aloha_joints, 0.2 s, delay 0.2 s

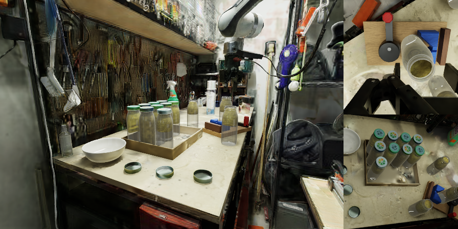R joints -16 6 -26 -108 5 115 -15, 452 -386 214, 2 1 -100, 50 87 1, 64. Camera 311 492 262, 46 -87 -19, -88 -47 -1
[-0.278, 0.107, -0.460, -1.878, 0.088, 2.011, -0.261, 0.73]

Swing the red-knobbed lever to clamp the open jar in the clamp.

[-0.313, -0.001, -0.496, -2.039, 0.019, 2.068, -0.307, 0.61]
